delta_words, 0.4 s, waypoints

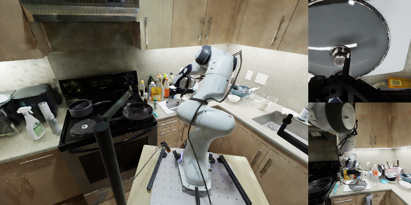R 223 657 1185, -17 95 27, -95 -9 -28, 88. Camera 811, 0 52 86, 100 0 0

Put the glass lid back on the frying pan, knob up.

R right 57 down 8 away 59 tipaway 6 ccw 6 tipright 4
